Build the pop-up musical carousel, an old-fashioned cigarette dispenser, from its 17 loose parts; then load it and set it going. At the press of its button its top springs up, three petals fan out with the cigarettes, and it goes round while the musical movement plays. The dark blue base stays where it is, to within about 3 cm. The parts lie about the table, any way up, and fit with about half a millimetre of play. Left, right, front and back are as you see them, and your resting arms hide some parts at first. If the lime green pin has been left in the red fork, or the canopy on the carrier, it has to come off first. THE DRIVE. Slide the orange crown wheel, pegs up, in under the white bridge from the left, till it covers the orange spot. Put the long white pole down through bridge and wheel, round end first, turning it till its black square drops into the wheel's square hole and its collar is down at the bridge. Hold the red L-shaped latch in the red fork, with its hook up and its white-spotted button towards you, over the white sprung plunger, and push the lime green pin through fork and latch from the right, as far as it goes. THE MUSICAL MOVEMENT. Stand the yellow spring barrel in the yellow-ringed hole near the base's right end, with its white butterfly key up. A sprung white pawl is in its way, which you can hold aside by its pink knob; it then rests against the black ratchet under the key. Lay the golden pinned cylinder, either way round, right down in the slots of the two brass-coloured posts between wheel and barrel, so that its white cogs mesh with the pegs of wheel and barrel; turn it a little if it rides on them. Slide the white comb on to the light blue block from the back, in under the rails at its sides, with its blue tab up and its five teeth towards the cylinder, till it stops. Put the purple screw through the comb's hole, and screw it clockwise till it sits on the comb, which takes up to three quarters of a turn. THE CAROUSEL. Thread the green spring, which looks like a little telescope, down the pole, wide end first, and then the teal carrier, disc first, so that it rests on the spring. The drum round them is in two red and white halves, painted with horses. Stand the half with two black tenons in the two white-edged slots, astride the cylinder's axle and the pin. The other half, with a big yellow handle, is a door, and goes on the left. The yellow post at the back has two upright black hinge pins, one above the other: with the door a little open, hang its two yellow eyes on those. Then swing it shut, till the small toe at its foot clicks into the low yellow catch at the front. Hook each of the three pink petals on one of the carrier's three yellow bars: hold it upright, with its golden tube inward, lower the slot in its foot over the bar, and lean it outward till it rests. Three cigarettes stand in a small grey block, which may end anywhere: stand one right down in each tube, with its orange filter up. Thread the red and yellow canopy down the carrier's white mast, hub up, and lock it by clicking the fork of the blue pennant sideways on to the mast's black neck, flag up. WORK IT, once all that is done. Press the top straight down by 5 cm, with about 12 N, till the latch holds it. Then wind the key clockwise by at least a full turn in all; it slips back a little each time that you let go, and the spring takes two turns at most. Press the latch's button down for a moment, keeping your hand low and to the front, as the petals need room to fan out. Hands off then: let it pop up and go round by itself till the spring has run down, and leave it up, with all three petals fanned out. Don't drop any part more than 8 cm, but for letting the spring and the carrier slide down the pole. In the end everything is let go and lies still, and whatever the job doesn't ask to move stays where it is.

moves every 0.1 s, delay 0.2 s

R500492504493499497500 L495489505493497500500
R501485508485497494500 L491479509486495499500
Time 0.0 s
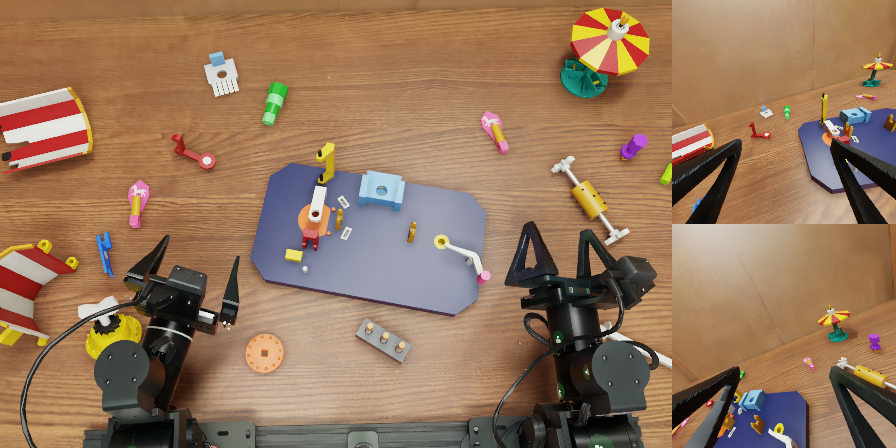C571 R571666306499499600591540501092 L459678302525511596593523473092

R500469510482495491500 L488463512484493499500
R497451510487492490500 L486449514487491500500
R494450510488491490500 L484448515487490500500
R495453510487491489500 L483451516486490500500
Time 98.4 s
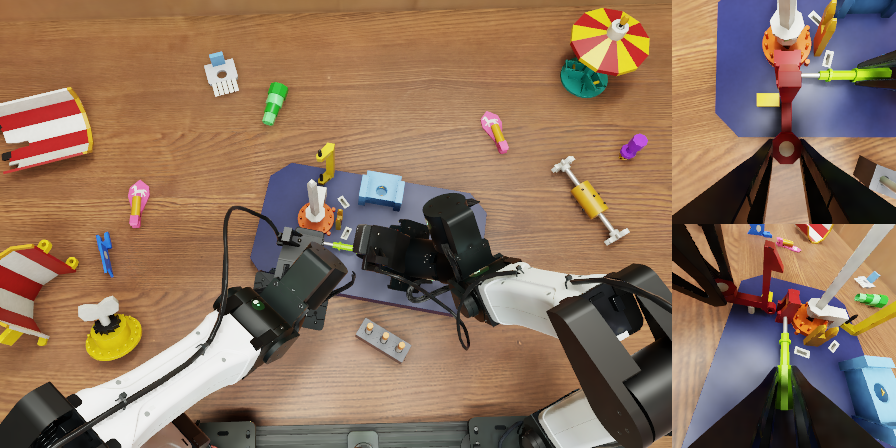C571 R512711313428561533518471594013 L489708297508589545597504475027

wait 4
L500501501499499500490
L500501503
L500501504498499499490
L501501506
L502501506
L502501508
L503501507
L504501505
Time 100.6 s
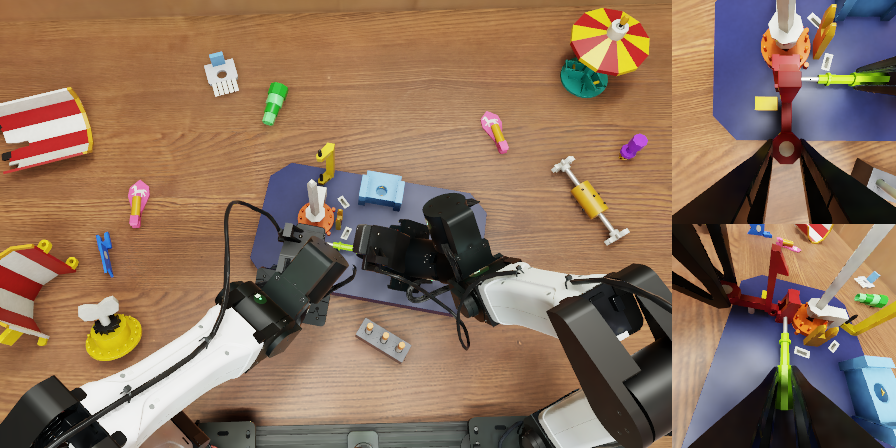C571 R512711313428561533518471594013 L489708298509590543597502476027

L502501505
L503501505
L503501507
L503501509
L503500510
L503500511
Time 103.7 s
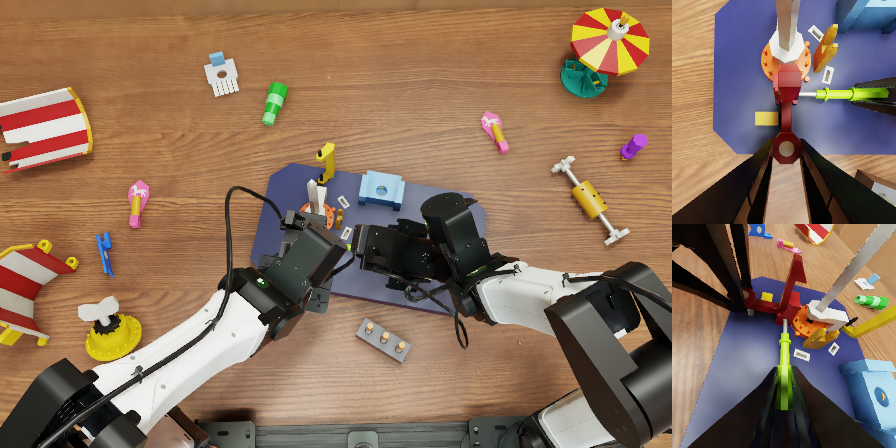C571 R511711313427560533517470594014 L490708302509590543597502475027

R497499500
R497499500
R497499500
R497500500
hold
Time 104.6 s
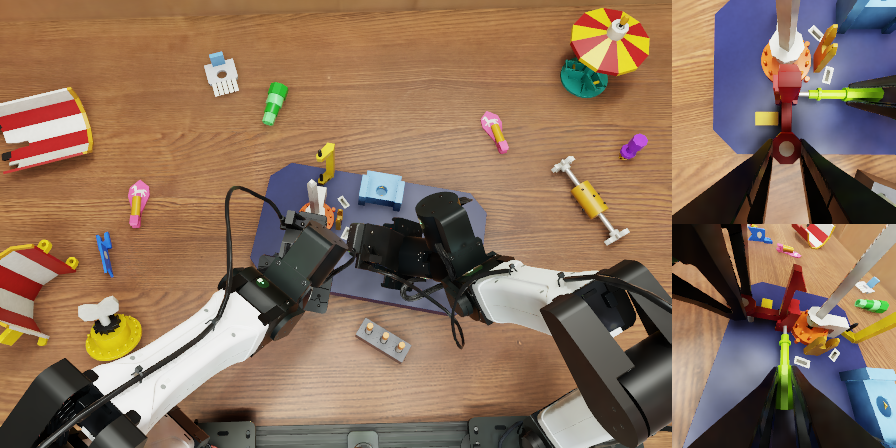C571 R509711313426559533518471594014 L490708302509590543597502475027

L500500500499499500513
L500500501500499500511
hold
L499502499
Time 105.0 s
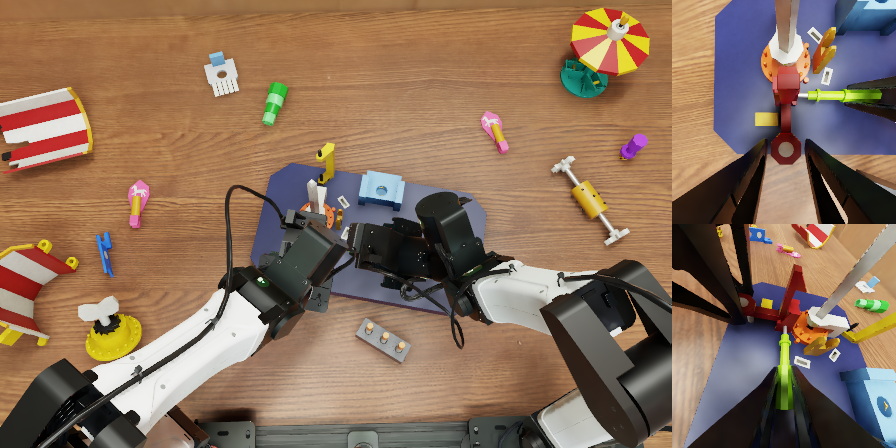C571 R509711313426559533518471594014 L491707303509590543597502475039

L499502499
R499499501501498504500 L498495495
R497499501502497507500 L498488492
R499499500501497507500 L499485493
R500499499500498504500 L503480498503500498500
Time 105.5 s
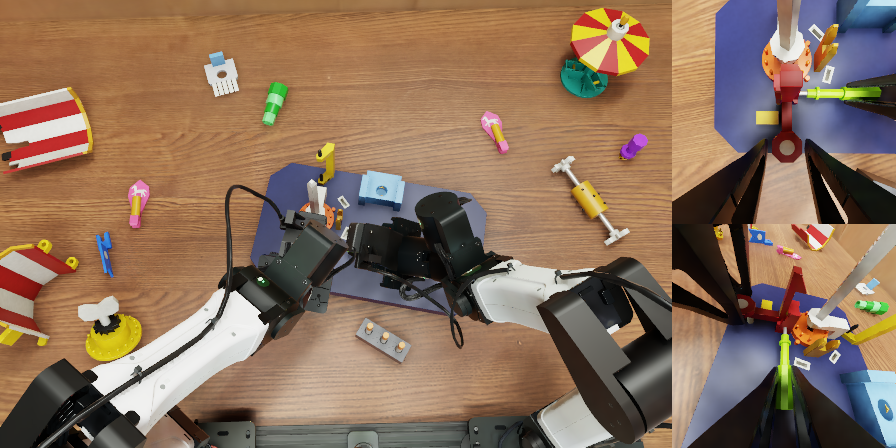C571 R508711314424557532517470594014 L489708301507591540597503476039

R500498498 L504482498503501498500
R499498498 L503484497503501499500
R498498499 L503485497
R497498499 L503486497
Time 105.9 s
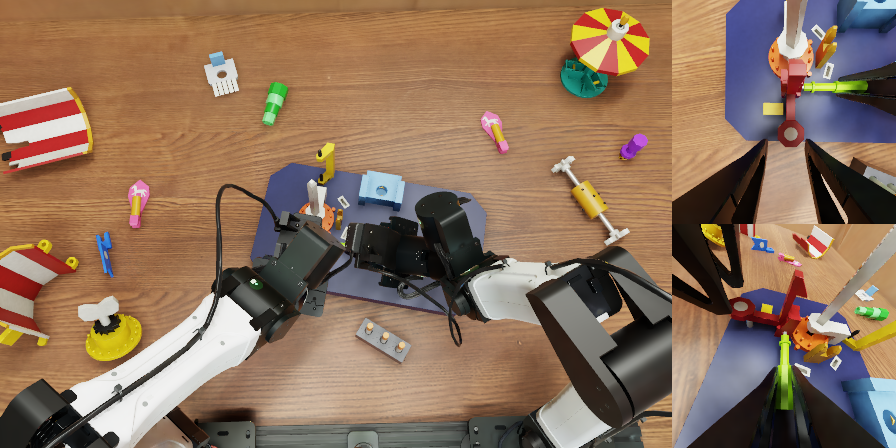C571 R507711314422555531517470594014 L489703300508591541597503476039

R495498499 L503489499
R492498500 L503491500
R493498500 L502493501
R494498499 L502493501
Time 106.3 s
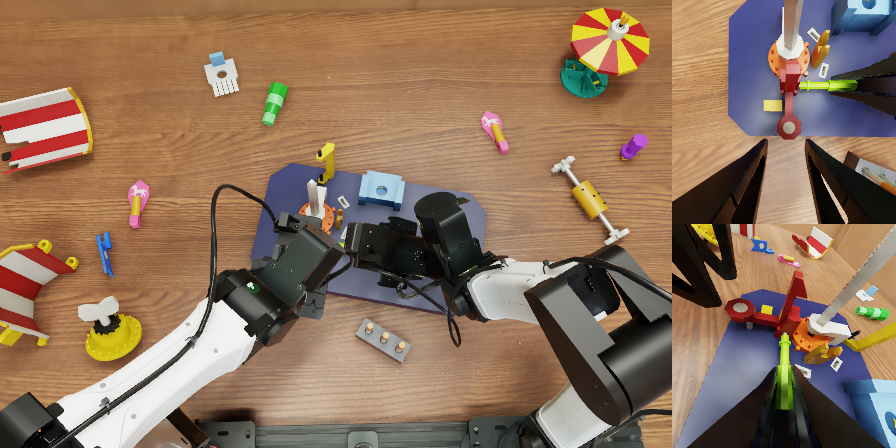C571 R507711314422554531517470594014 L489702299508591541597502476039

R494498499500499501500 L502493501
R495498499 L502493501
R495498499 L502495501
R495498499 L501497501
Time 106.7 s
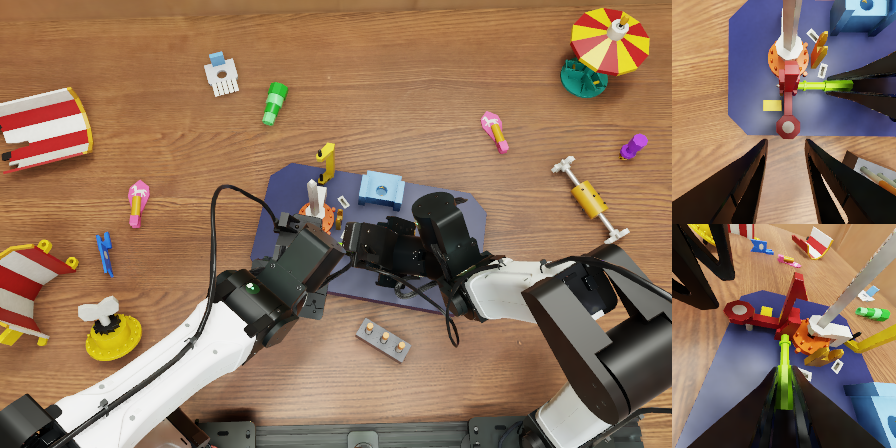C571 R506711314422554531517471594014 L489701299509590542597502476039

R495498499
R495498499
R495498499
R495498499
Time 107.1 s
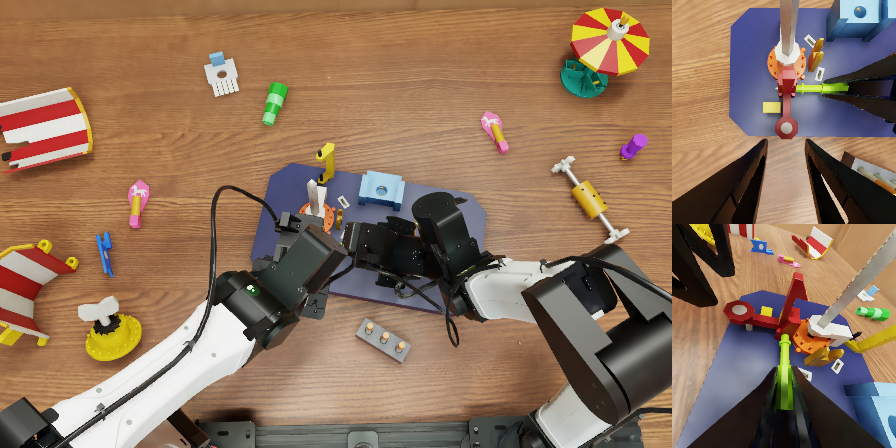C571 R506711314422554531517471594014 L489700299508590543597503476039

R495498499
R497499500
R500500501501500501500
R502502502500502501500
R502502502
R502501502500501500514
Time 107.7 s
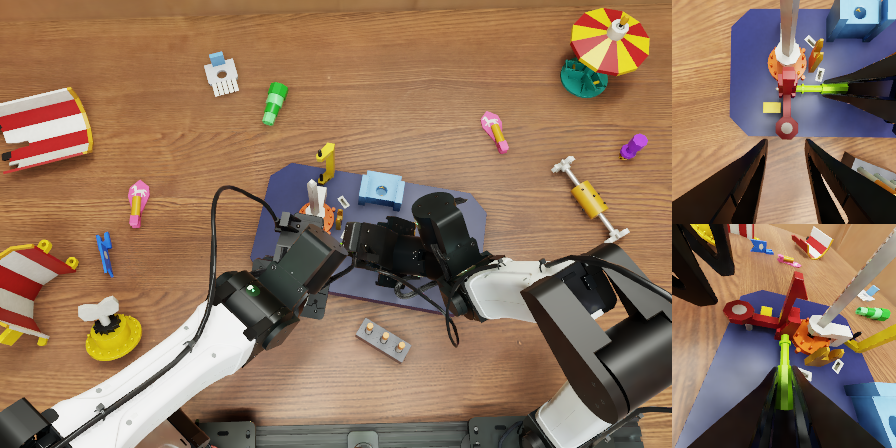C571 R506711314422554531517471594014 L489700299508590543597503476039

R502501501500501500512
R503502502500502500506
R504503503
R506505502499503498500
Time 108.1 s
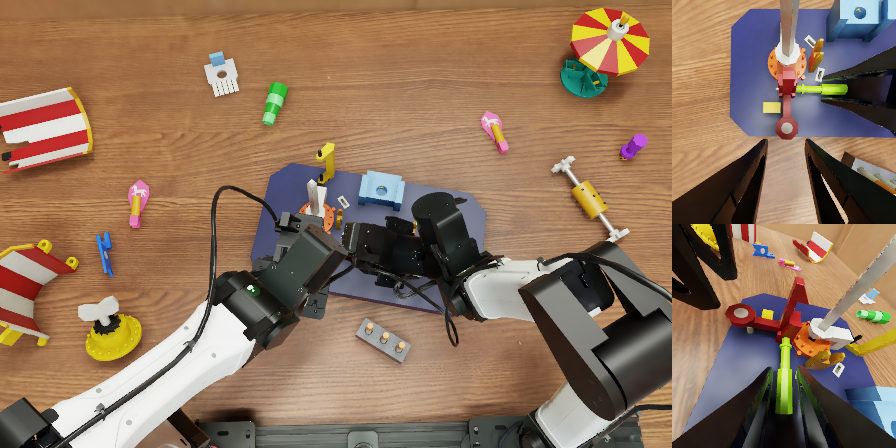C571 R505710314420552531517470594026 L489700299508590543597503476039

R506505501499503498500
R506505501499503498500
R506505501499503498500
R505504501499502498500
R505504500
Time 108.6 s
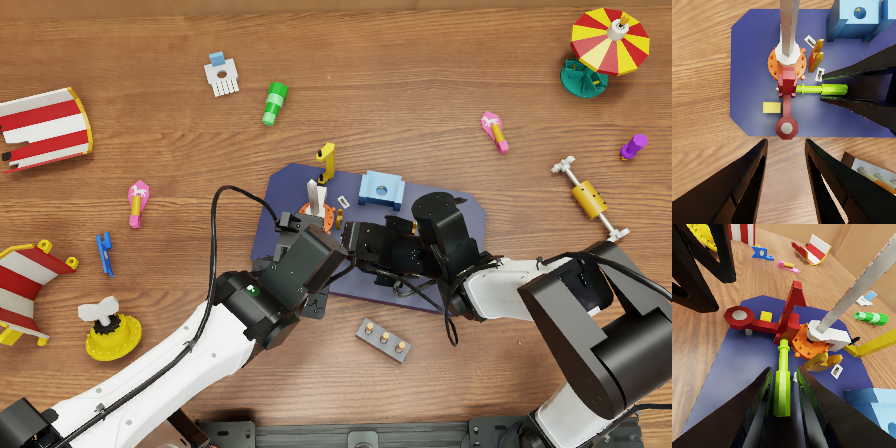C571 R505710315421552531518470594026 L489700299508590543597503476039

R503502500
R502501499
R502501499
R501501499
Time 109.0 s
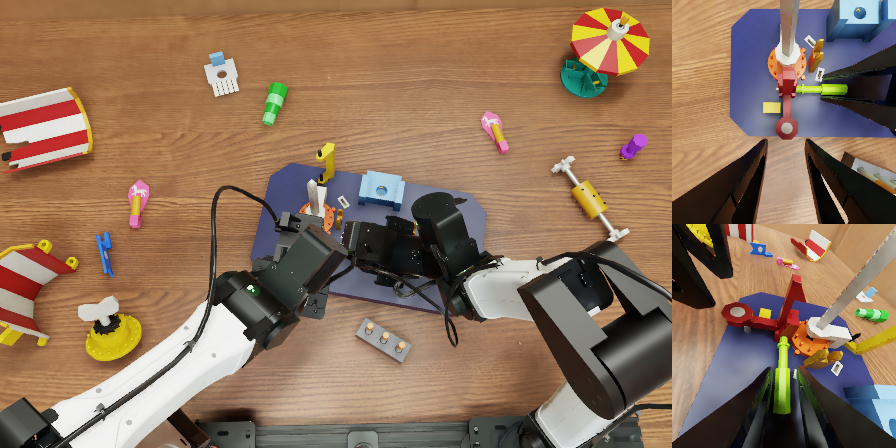C571 R506711315421553532518471594026 L489700299508590543597503476039

hold
R505493497 L498494497499499500500
R509486496 L496487494499498500500
R515471495 L489487496497491500500
R517459496504499502500 L484491499496484500500
R511461497506498503500 L485498502496485500500
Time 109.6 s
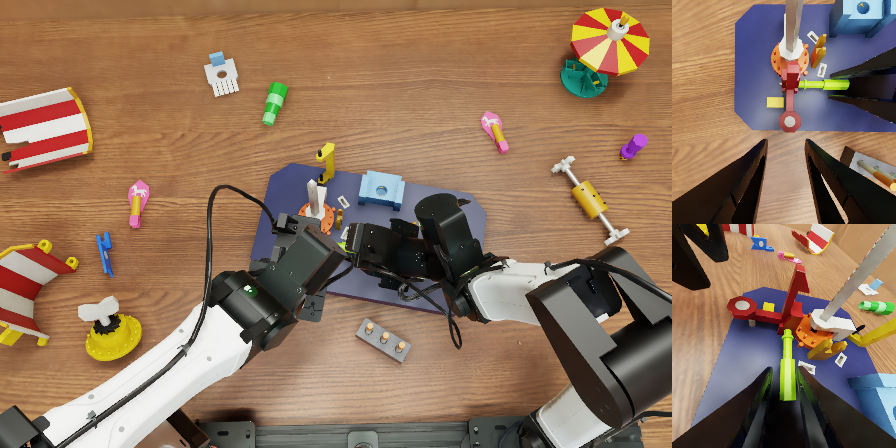C571 R510711313424557531519475595026 L488697297506591541597503478039

R510461493505499506500 L483500504497484500500
R513464486502502508500 L481502503496483502500
R517460483501504509500 L480503502495482502500
R510468489501503508500 L485504503497486502500
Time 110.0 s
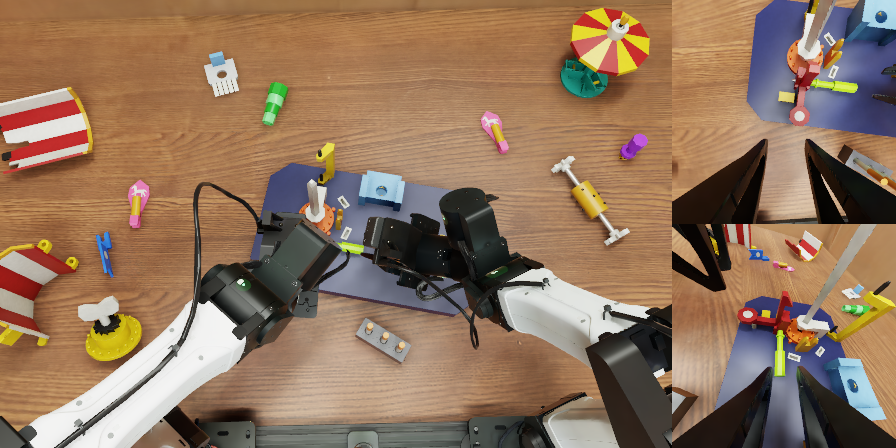C571 R516700310424555534523473593026 L484695296501593537600503491039

R510469488499504509500 L485504503497486502500
R514471484496506510500 L482504502496485503500
R518463481497508511500 L479504502495482503500
R510469488499505510500 L484505503496486503500
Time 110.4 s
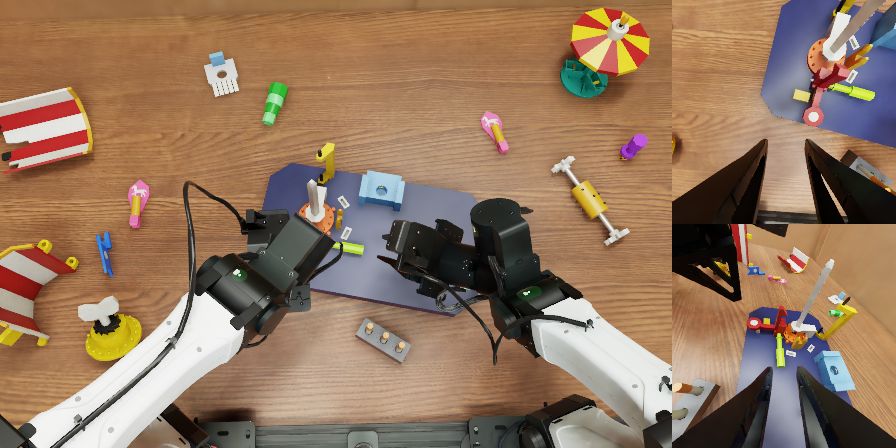C571 R521691306423550540531475592026 L480695296495594533600504504039

R510471487498506510500 L485505503496486503500
R513473483495507510500 L482504502496485503500
R517465480496509511500 L479504501495483503500
R510470488499505510500 L484504502497487503500
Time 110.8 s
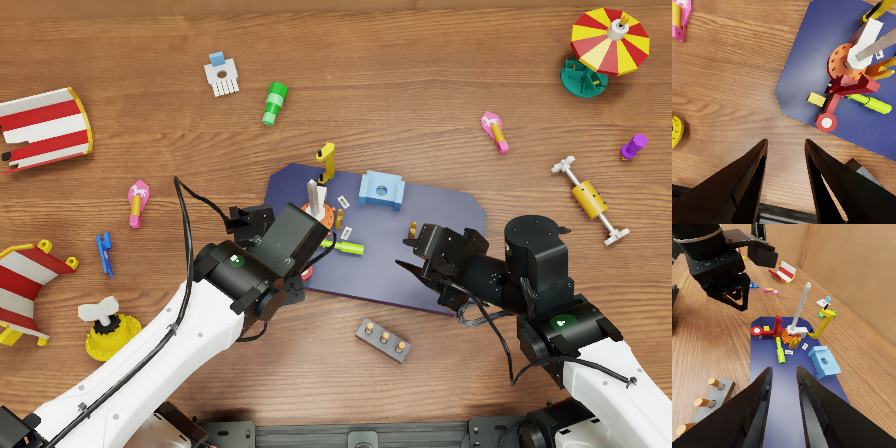C571 R526682301424545546541479589026 L477695296489595528598506517039

R511471488498506510500 L484505502497487503500
R514470485496507510500 L482505501496485504500
R517460482498509512500 L478505500494483504500
R509462489502505510500 L484505501496487503500
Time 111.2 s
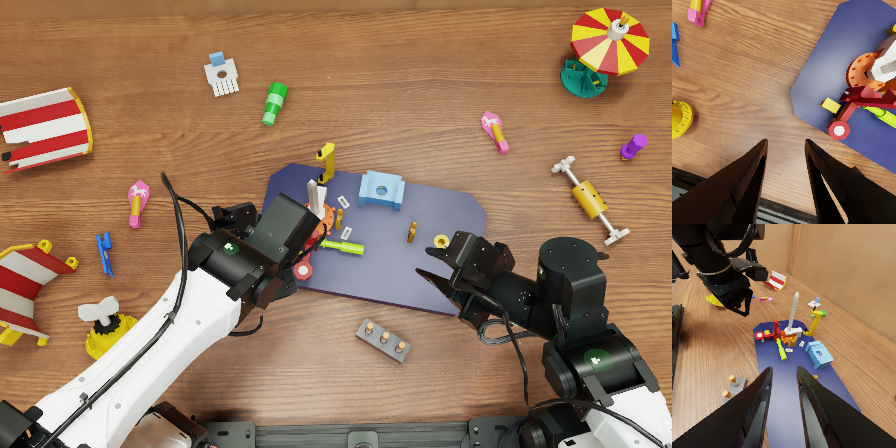C571 R532676296426542552552487584026 L472694297484596523595509530039

R509457490502505510500 L484504501497487503500
R512454486501506511500 L483504500496485504500
R516448483502508512500 L479505500495483504500
R508454487504504510500 L476505501494479505500
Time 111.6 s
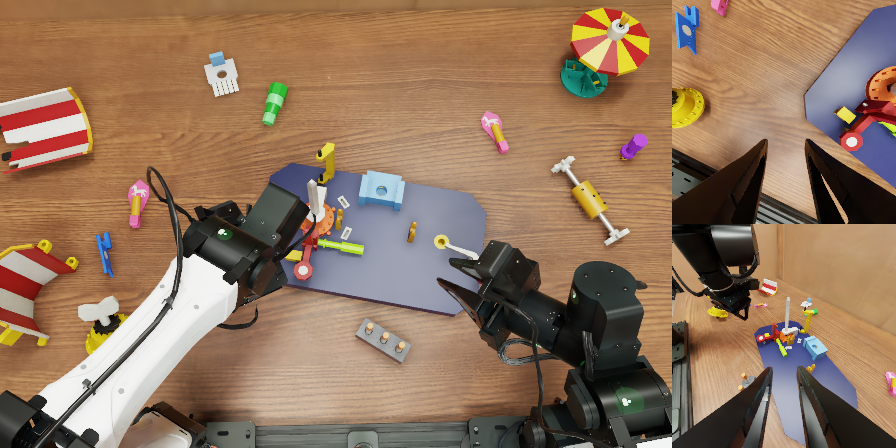C571 R538669292429539559562495578026 L468694296479596517590512541039

R501467492504500507500 L473505500493477506500
R496479494503497504500 L471505500493475506500
R497481495504497503500 L471505499494474506500
R497481496505498502500 L471504499494474506500
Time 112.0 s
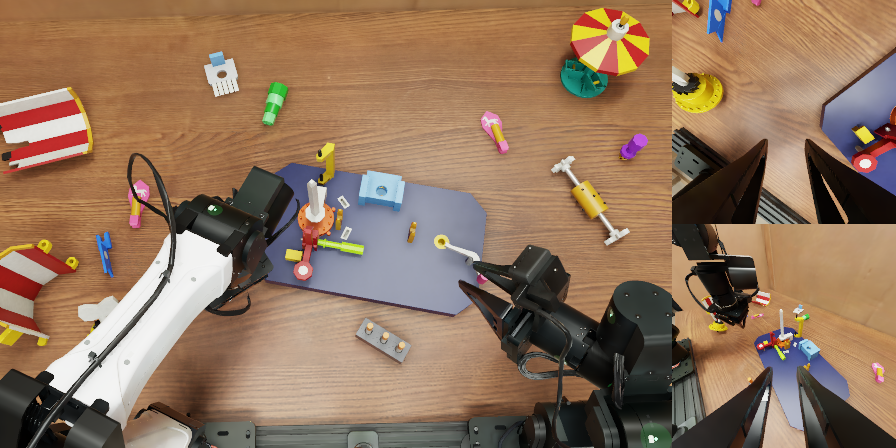C571 R541662290430534563567498575026 L462694297473596505579519559039

R497481496505498502500 L471504499494474507500
R497484497504498502500 L470504499493474507500
R498491498 L470505498493474508500
R499496499 L470505498493475508500
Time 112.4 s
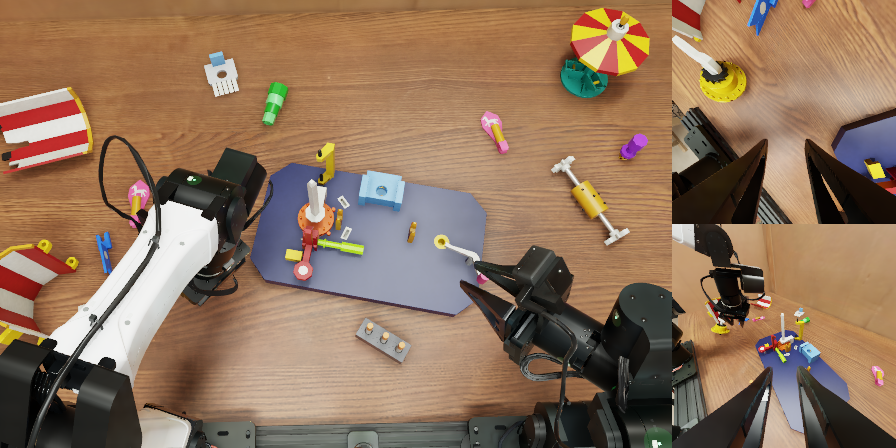C571 R540659289429531563566497575026 L453694297468594490560528575039

R499498500 L471505497493475508500
R500498500 L470505497493475508500
L470505496492475509500
L470505496492475509500
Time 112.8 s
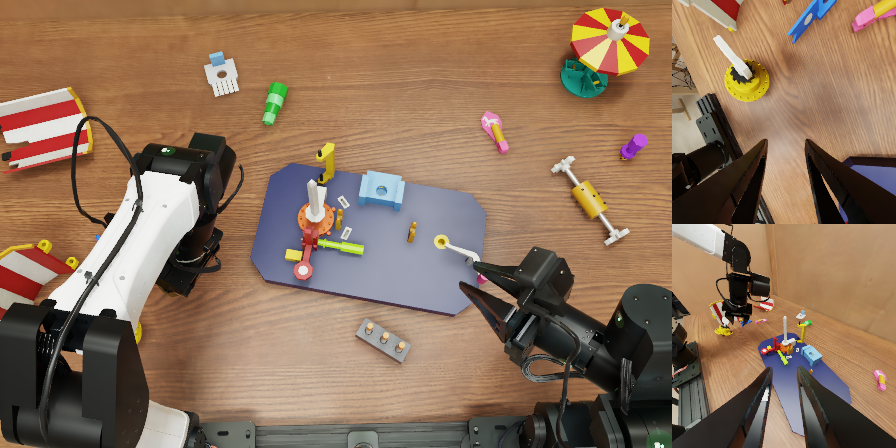C571 R540658289428530562565498576026 L445694297467591476537536586039

L470505496492475509500
L470504496492476509500
L470505495491476510500
L479505496493483508500
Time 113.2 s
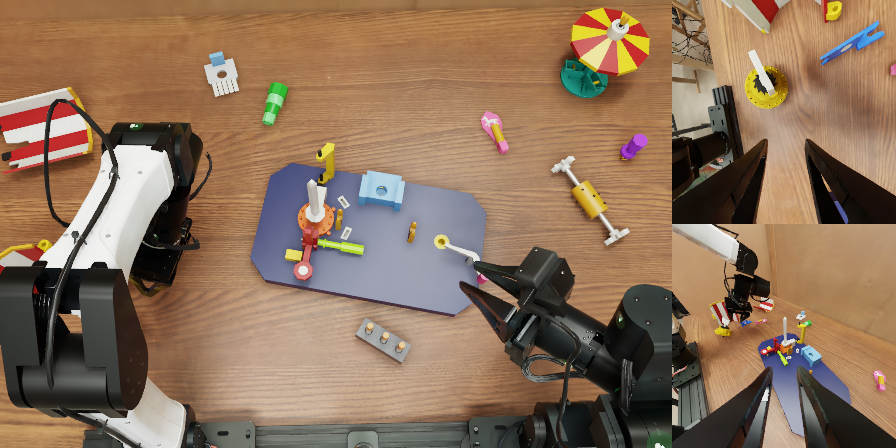C571 R540658288428530562565497576026 L436694298469586460511545589039

L481506496493485507500
L482505495493486506500
L480505495493485506500
L484506494494488505500
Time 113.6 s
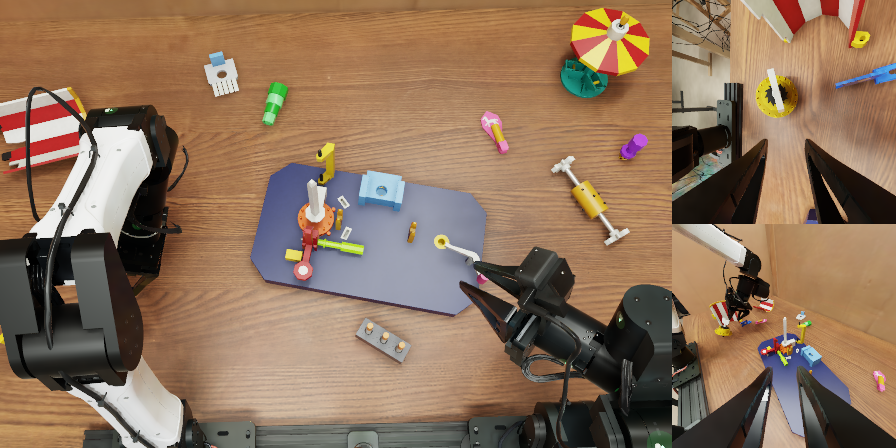C571 R540658288428530563565497576026 L430694298471582451493550586039

L487507494495491504500
L488507493494492504500
L487508492493492504500
L487509492493492503500
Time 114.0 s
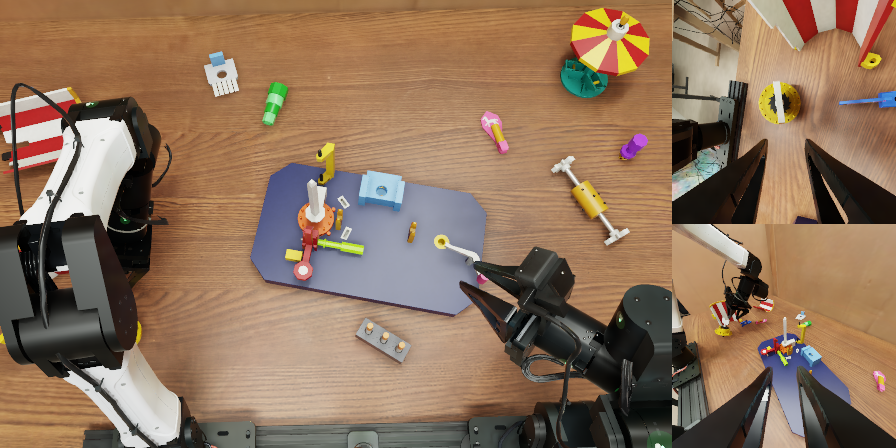C571 R540658288428530563565497576026 L427694298473580446483551584039

L487509491494493503500
L489507492494494503500
L492506493495496502500
L495506494495497501500
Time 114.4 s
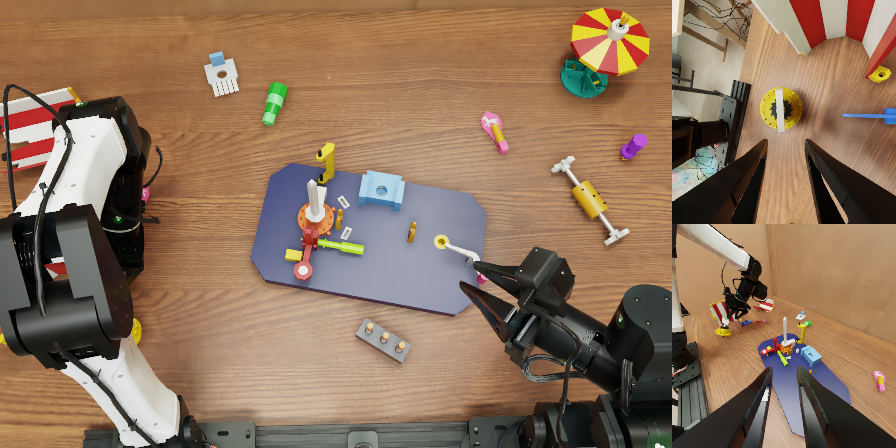C571 R540658288428530563565497576026 L424695297474578442476553581039

L495506494496498501500
L495506494496498501500
L495506494495498500500
L497505495496499500500
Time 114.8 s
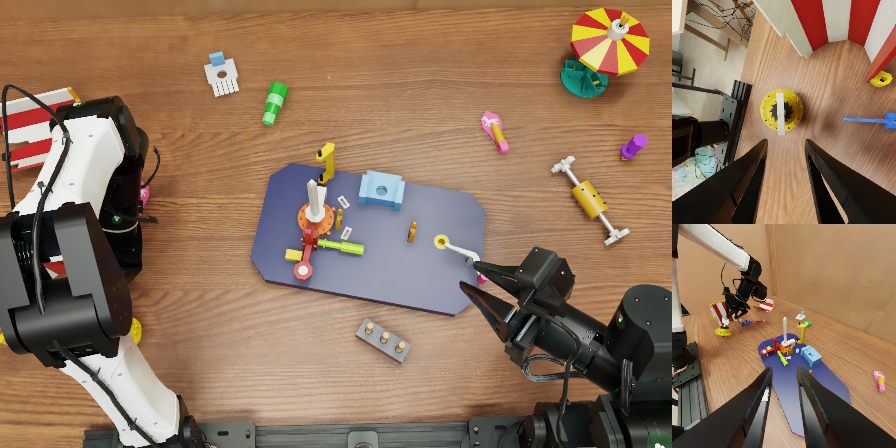C571 R540658288428530563565497576026 L424695297474577441475553581039

L498503496
L499501497
L500501498
L500501498
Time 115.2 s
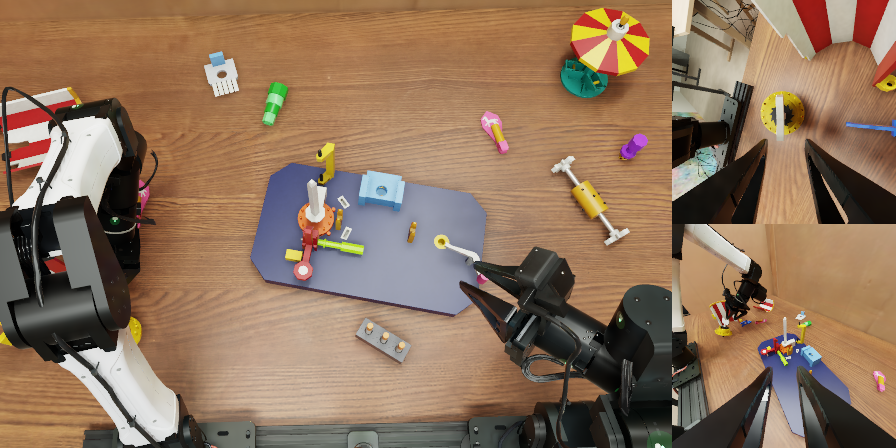C571 R540658288428530563565497576026 L423697296475575439474555579039

L501501498
L501501498
L501501498
L501501498
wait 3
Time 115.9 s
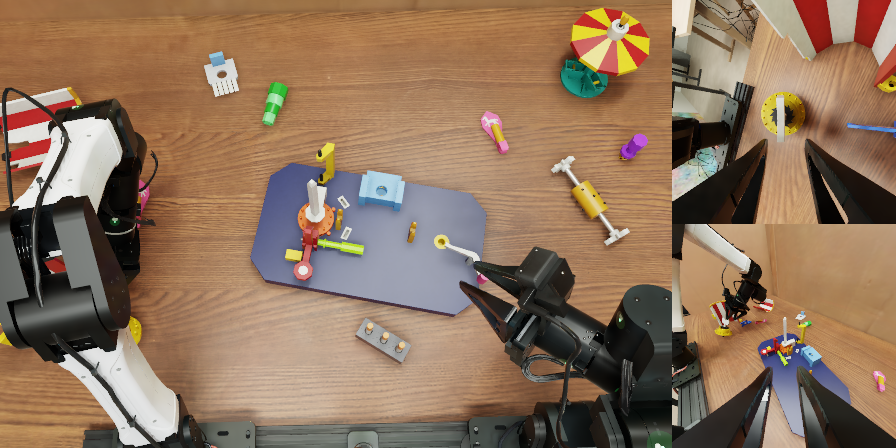C571 R540658288428530563565497576026 L423697296475575439474556579039

hold
L500504495501499501500
L499507492501498501500
L498506493502498501500
L497504496503498502500
L497503497504499502500
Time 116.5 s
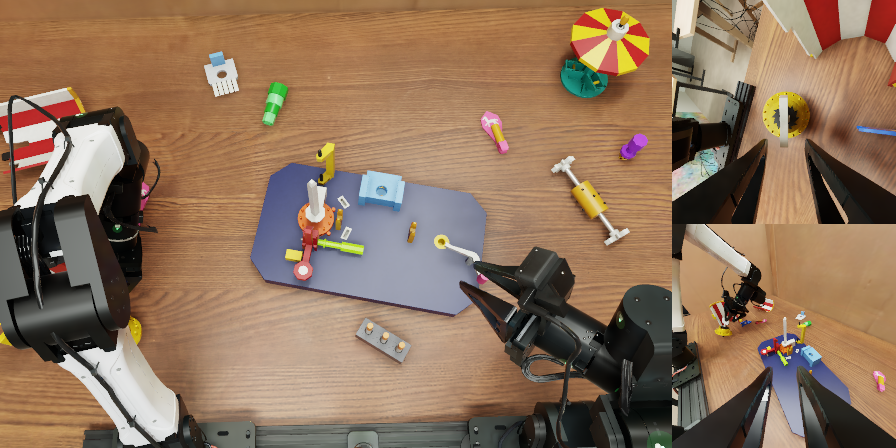C571 R540658288428530563565497576026 L423699293476573437473558577039

L497502497504499502500
L497500498504499502500
L497499499505499502500
L497500500505499502500
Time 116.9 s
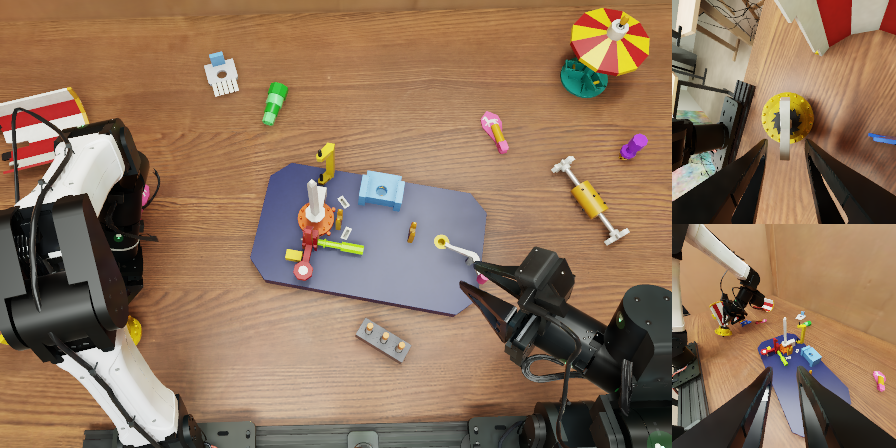C571 R540658288428530563565497576026 L422702290476573436472558576039

L497498501505500502500
L497496502505500502500
L497494504505500501500
L497494505505500501500
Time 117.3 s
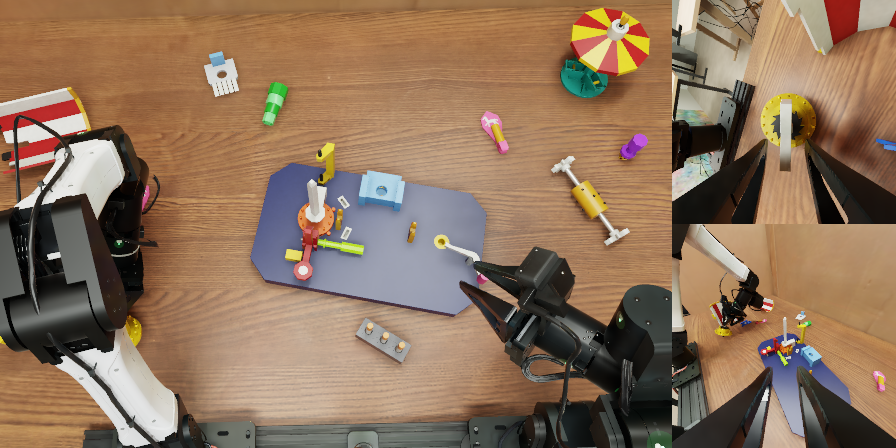C571 R540658288428530563565497576026 L422703289476572435471558576039

L498494505505500501500
L498494505505500501500
L498495505505500501500
L499497503503500501500
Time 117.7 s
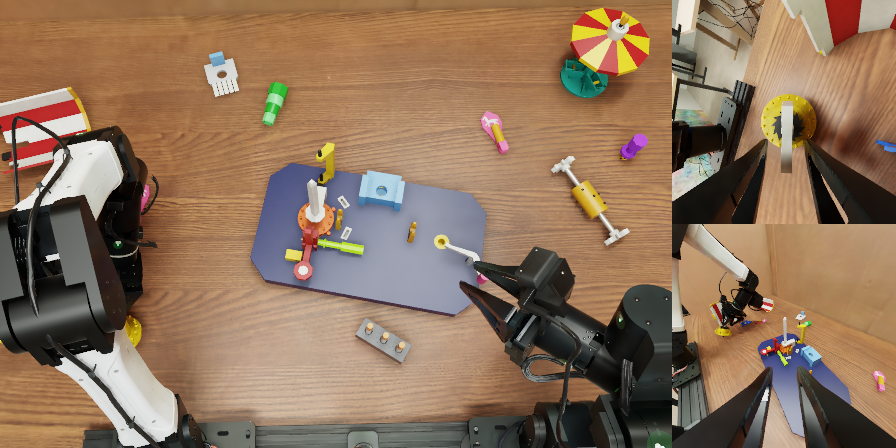C571 R540658288428530563565497576026 L422703289476574437471557577039

L499499502
hold
hold
L500500502501501500460
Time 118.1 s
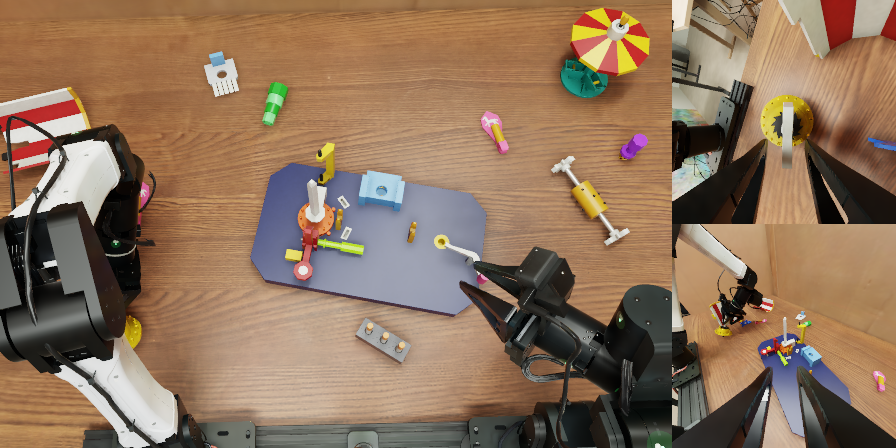C571 R540658288428530563565497576026 L422702290476575438470555578039

L500500502500501500460
L500500501500501500486
L500499501500501500493
L500499501500501500493
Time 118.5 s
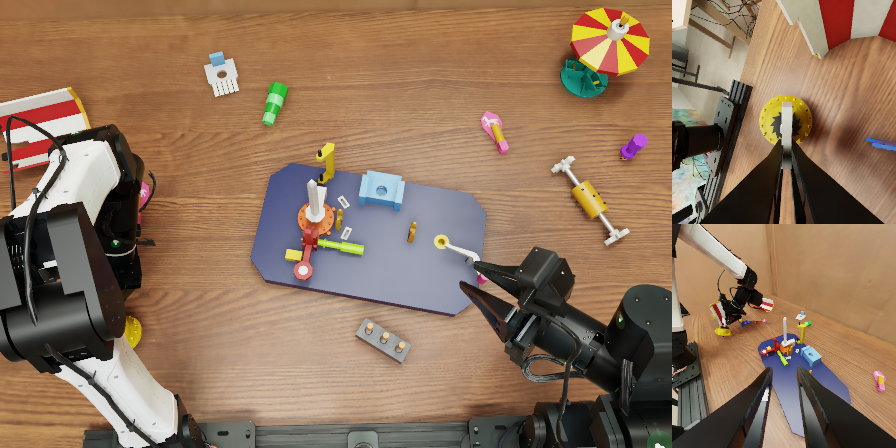C571 R540658288428530563565497576026 L422702290475575439470554579007

L500499501500501500493
L500491501
L500483500
L504472501501503498493
L508466503503506497493
L515468503505512494493
L522473503505518491493
